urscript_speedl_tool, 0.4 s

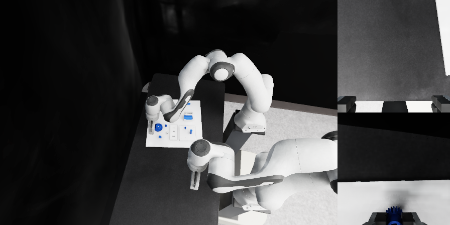R -112 1261 684, -6 100 0, 5 1 100, 15. L 130 997 287, 4 100 -1, 18 0 98, 78. Camera 1298, 0 85 53, 100 0 0

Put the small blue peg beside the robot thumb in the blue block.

speedl(in_tool([-0.002, -0.001, 0.019, -0.01, -0.10, 0.01]), a=5) # right
rq_move(255) # right
speedl(in_tool([0.000, 0.000, 0.000, 0.00, 0.00, 0.00]), a=5) # left
rq_move(0) # left
